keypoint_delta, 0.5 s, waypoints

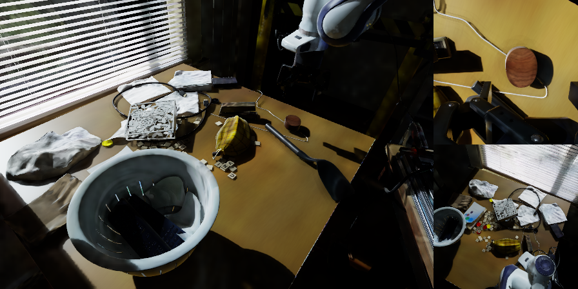R 270 434 739, 0 100 0, 97 0 -26, 88. Camera 545, 1 65 76, 100 -2 0

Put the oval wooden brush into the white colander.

R500591499498501492501501507
